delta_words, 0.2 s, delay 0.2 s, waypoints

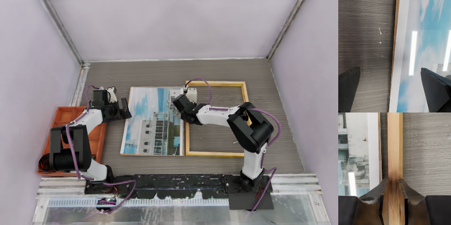R 71 927 523, 2 72 69, 100 1 -4, 15. L -263 911 501, 20 81 55, 96 -27 5, 87. Camera 954, -2 87 50, 100 2 0

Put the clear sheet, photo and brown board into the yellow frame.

R right 7 down 13 near 9 tipnear 3 cw 1 tipright 1 close 15 L right 18 up 24 away 32 tipaway 11 cw 1 tipright 6 open 1
